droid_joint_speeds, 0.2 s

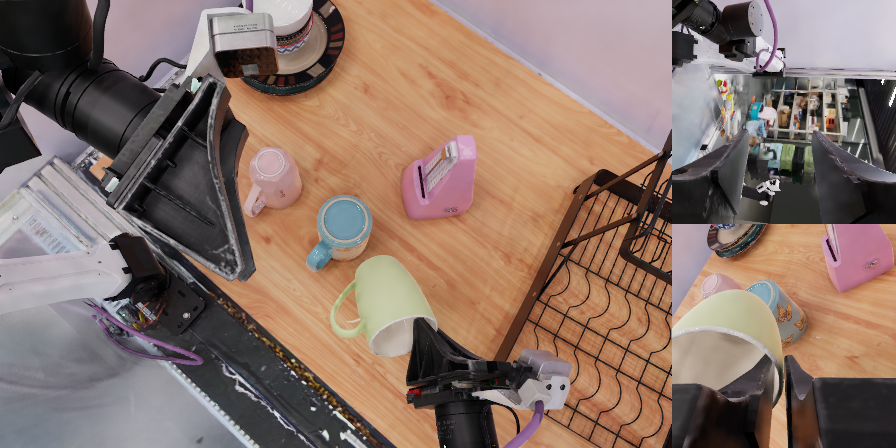R joints 48 45 33 -2 4 32, 212 -71 224, 71 66 -24, 50 -72 -49, 6. L joints -17 60 86 -43 65 -70, 131 91 464, 14 -98 -12, -7 -13 99, 47. Camera 132 2 763, 19 17 -97, 65 -76 0

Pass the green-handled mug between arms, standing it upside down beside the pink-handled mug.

[-0.21, 0.07, -0.16, 0.64, -0.23, 0.09, 1.00, 0.00, 0.21, -0.13, 0.05, 0.00, -0.04, 0.45]
